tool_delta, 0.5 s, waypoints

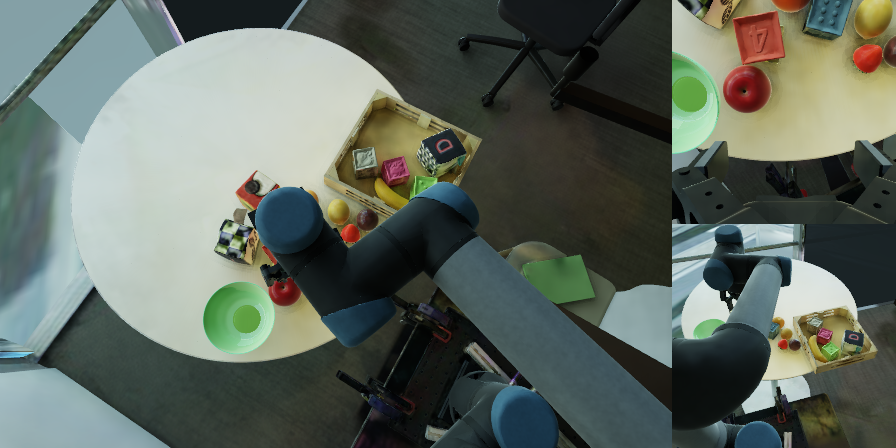R -48 729 137, 1 100 0, 88 -1 47, 85. Camera 983, 1 96 28, 100 -1 0

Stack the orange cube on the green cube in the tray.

R590468569501500483500
